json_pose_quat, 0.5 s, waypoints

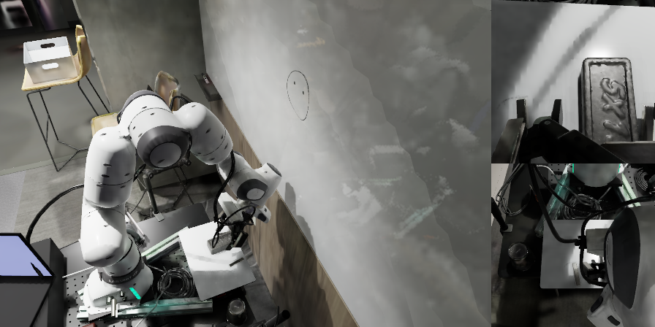R 338 29 81, -60 -5 -80, -9 100 0, 89. Camera 153 -658 1107, 28 69 -67, 93 -38 0
{"arm": {"position": [0.338, 0.029, 0.081], "rotation": [0.318, 0.042, -0.947, 0.014], "gripper": 0.089}}

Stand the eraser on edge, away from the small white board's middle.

{"arm": {"position": [0.341, 0.030, 0.075], "rotation": [0.306, 0.038, -0.951, 0.017], "gripper": 0.088}}
